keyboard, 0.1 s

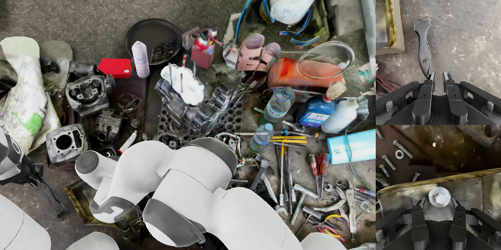R -264 1156 241, 0 100 0, 40 0 -92, 42. L -537 1128 254, 18 94 -29, -91 5 -42, 14. Camera 1182, 2 92 40, 100 -2 0

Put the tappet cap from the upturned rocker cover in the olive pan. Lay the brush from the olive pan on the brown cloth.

R> d2 r22 w1 z6 L> d21 r13 w7 i4 e1 j1 z33
